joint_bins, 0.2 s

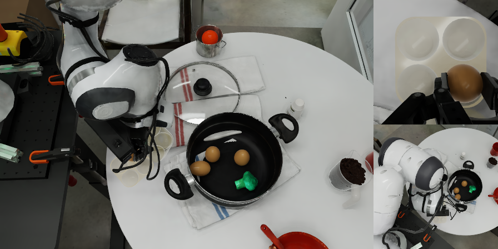R joints 11 51 -14 -144 -23 180 -16, 299 -53 45, -24 -20 -95, -64 77 0, 39. Camera 451 -351 765, 0 46 -89, 100 -6 -2

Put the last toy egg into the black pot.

128 128 128 128 128 128 128 1
